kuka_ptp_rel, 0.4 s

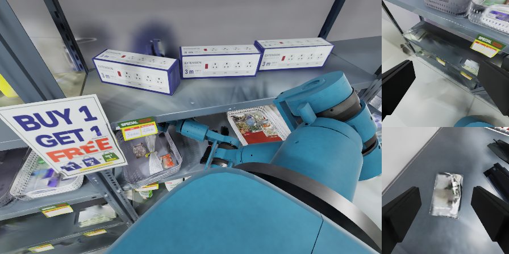R joints 132 -86 65 58 -19 -108 -76, 494 -598 56, -3 -65 -76, -100 5 -1, 57. L joints -98 -63 166 -123 36 87 -76, 487 300 117, 78 0 -62, 0 -100 0, 72. Torso joints 414. Base. Head -49 46. Camera 40 -44 772, 46 -52 -72, -75 -66 0

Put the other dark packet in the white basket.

R: PTP_REL {A1 0.90, A2 0.38, A3 2.02, A4 -0.77, A5 1.34, A6 -0.03, A7 0.71}
R: GRIP(58.0)
